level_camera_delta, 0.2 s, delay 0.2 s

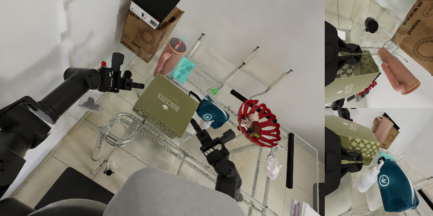R 476 795 358, -17 50 85, 70 67 -25, 1. L 192 794 511, 79 50 37, 61 -68 -40, 1. Camera 853, 32 84 43, 93 -36 0

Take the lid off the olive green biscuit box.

R505429483501498498515 L482428495502501501516
